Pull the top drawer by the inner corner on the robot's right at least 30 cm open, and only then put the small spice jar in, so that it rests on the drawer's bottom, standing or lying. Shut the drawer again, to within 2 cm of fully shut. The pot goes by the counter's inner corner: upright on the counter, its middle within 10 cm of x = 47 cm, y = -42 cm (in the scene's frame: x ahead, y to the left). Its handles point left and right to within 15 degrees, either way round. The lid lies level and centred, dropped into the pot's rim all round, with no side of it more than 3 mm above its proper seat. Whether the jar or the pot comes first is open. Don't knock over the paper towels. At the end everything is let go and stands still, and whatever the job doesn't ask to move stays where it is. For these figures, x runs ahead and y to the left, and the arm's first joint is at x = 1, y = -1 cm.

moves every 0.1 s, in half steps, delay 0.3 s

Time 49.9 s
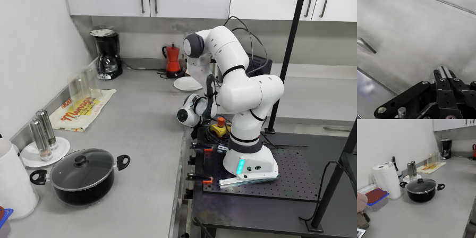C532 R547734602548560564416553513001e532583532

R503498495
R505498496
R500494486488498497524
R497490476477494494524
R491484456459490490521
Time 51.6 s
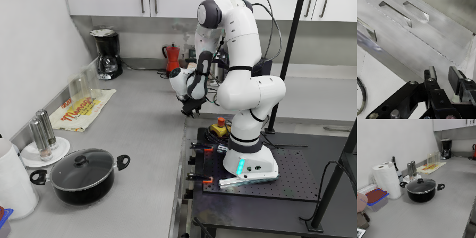C532 R522701577533592523414539468024e545547514

R377400370491508499500
R379408364491508499500
R381416361491510499500
R390430350490510501500
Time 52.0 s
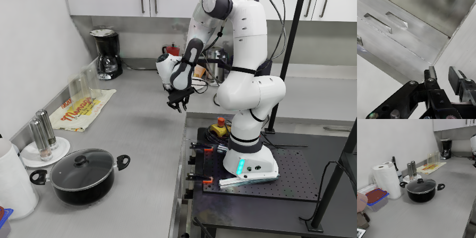C532 R498681557529594517411533468024e545536497

R395442344490512501500
R403458335490514501500
R409470327490514501500
R412480322490514501500
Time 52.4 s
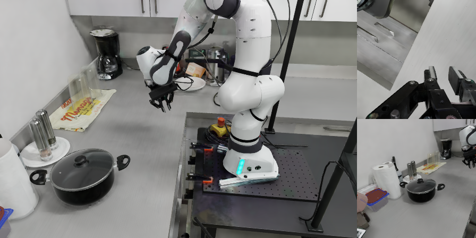C532 R482672537527595513410530467024e543532486

R416486319492516502500
R417490318492516502500
R415490317490516501500
R417490318490516501500
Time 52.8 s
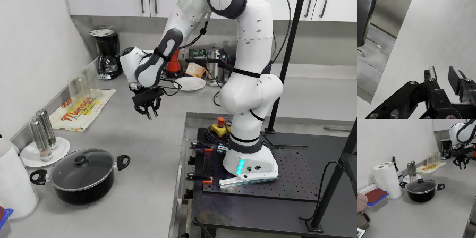C532 R467668511525597508409526469024e541530479

R413494320488518499500
R422498340487516498500
R429502357487516498500
R445506391486514496500
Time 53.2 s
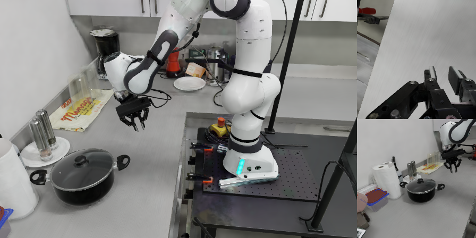C532 R456666484521598506407522471024e537531475

R458506419489514495500
R472506448490512493500
R482504469491512492500
R489502481493510493500
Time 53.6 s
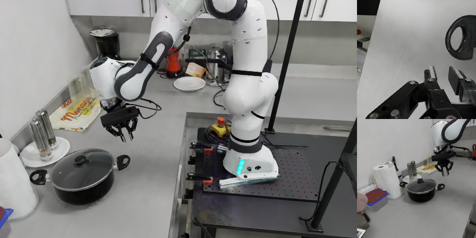C532 R447666467519598503406519472024e533532475

R492502483493510493500
R494502484494510494500
R494500484494510494500
R493500486494508494500
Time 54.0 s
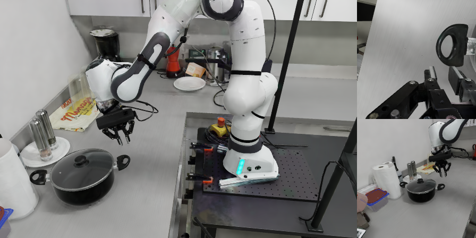C532 R446666465519598501405519474024e531534476

R493502488496504495500
R497502493
hold
hold
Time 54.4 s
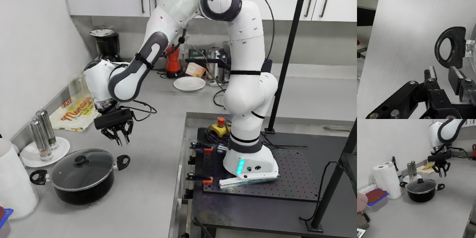C532 R445666463522598499405521476024e530534477

hold
R503496502
R502496504
R502498504
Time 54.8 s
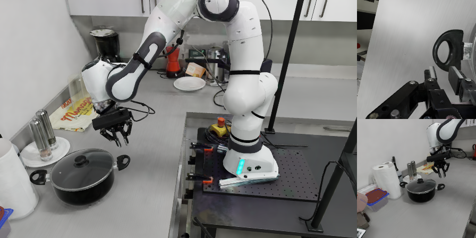C532 R445667462523597497405521476024e528535478

R502498504
R502498504
R502498504
R502498504
R506510499
R509522494
R514544486502502501500
R516562479
R513572477
R511576481
R508572488
R504568493
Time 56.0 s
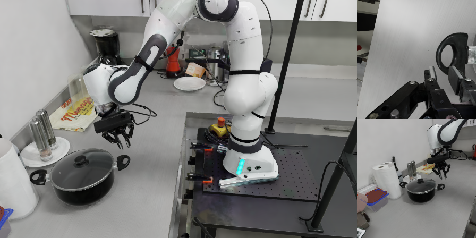C532 R448672460524597498405523478024e527536479

R503562495
R502558497
R501546496
R499534494
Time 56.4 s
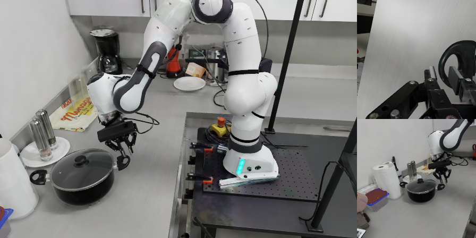C532 R449679460524597498405523478024e524539481

R496524495
R496520495
R496518495
R498516496
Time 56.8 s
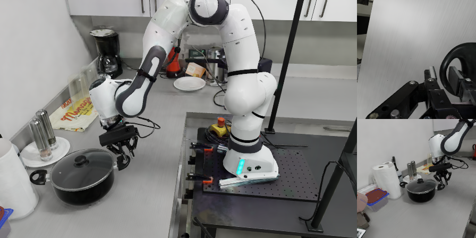C532 R450682459524597497405523478024e522540483

R499512497
R500506500
hold
hold
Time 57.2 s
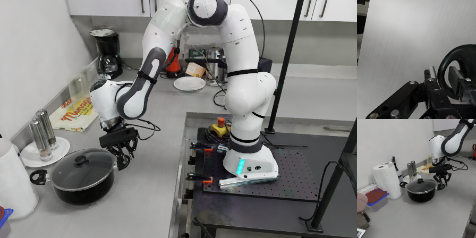C532 R450684459522597498405521477024e521541483

hold
hold
R500498500500500500476
R500498500500500500476
R500498500500500500479
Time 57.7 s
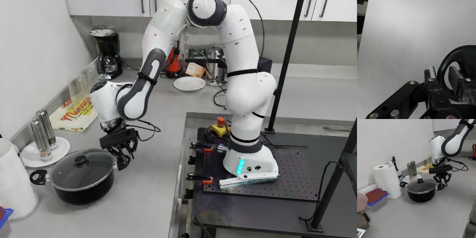C532 R449685459522597498405521477024e521541483

R502498501500500500488
R502498501501500498489
R502498501501500498489
hold
